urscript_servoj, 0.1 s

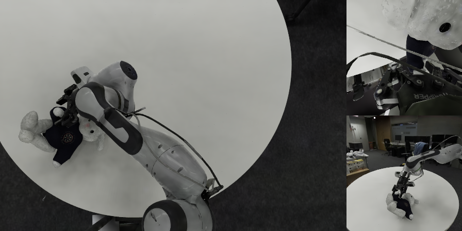R joints -46 72 62 -96 -6 124 -79, 595 228 113, -27 80 -54, -93 -6 37, 79. Camera 419 -162 1243, 13 0 -99, -4 -100 0
servoj([-0.8012, 1.2581, 1.0873, -1.6834, -0.0983, 2.1606, -1.3855])
rq_move(26)

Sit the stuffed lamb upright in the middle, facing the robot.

rq_move(143)
